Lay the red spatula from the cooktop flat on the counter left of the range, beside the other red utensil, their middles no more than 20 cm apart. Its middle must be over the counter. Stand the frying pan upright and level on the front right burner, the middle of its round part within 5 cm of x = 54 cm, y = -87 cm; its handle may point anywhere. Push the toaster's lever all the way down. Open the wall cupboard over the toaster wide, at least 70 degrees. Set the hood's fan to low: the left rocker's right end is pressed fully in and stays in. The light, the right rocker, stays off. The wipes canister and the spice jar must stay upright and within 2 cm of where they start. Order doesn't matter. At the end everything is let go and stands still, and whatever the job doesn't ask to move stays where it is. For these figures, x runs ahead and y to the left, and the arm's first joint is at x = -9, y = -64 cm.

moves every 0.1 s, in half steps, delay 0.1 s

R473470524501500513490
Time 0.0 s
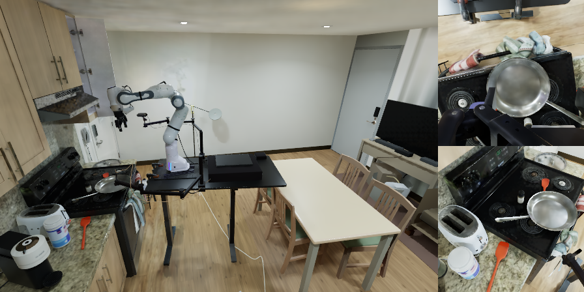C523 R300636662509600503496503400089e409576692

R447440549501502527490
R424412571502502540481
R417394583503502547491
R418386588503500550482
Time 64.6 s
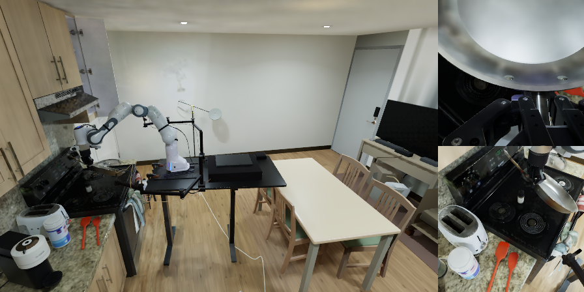C523 R230707627500600500589500454020e329599683

hold
hold
hold
hold
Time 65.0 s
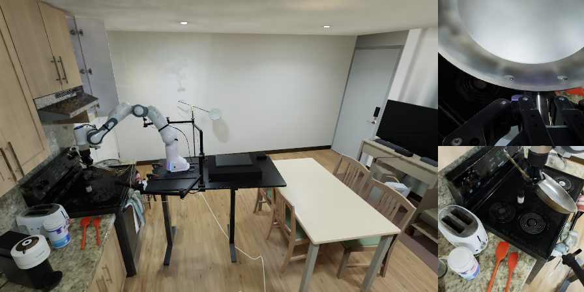C523 R230706627500600500589500455020e329599683

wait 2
R492502532501502499490
R486502561501504499490
R480502589501506499490
R484502579
R486502583
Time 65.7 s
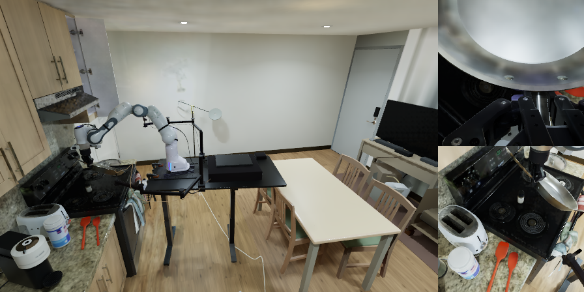C523 R227707635500600500588500452020e329599685

R489502583500502500490
R490500588500504500490
R496500568
R496500573
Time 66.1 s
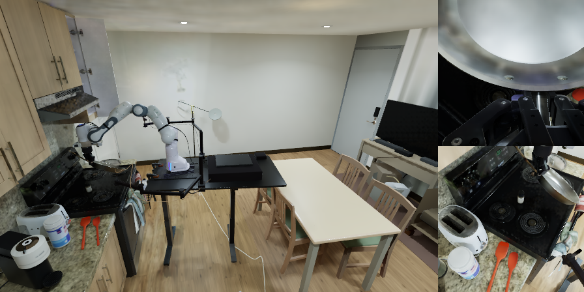C523 R224708647500600501587500450020e328599689

R496500576500502500490
R493500588500504500490
R497498572
R496498576
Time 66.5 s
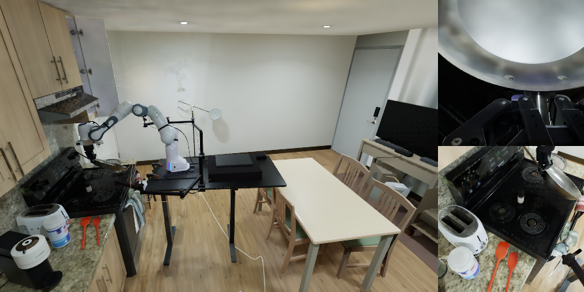C523 R221708659501600501585500448020e328599693

R493498579499502501490
R490498588499504501490
R493496571
R492496575
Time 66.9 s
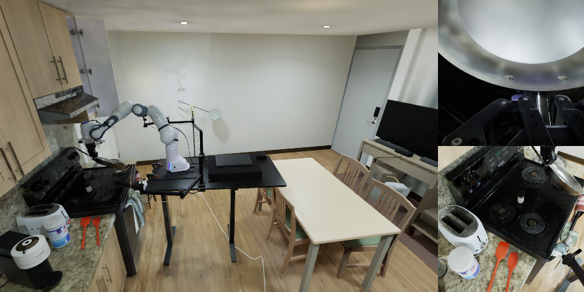C523 R219709669500600501584500446020e328599696

R489496578500502500490
R484496585500504500490
R486496566
R483498572
